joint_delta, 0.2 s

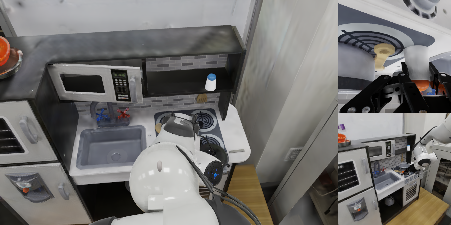R joints 0 31 -9 -112 110 150 -132, 710 -68 32, 71 32 -63, -41 91 0, 33. Camera 142 0 858, 66 -13 -74, -18 -98 0

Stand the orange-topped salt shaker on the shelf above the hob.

R504477498490477506527467
